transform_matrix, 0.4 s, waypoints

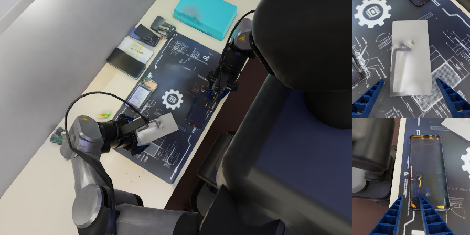R 173 -178 19, -7 53 -85, 99 12 0, 31. L 341 107 16, -32 -48 -82, -83 55 0, 100. Camera 129 186 855, 15 -24 -96, -84 -54 0
right matrix: -0.103 0.993 -0.065 0.173 0.841 0.122 0.528 -0.178 0.532 -0.001 -0.847 0.019; gripper: 0.031
left matrix: -0.451 -0.834 -0.318 0.341 -0.683 0.552 -0.478 0.107 0.574 0.001 -0.819 0.016; gripper: 0.100

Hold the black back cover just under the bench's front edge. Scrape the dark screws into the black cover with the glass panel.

right matrix: -0.104 0.993 -0.061 0.175 0.842 0.120 0.526 -0.179 0.530 0.003 -0.848 0.018; gripper: 0.000
left matrix: -0.452 -0.834 -0.318 0.341 -0.682 0.552 -0.480 0.106 0.575 -0.001 -0.818 0.015; gripper: 0.038
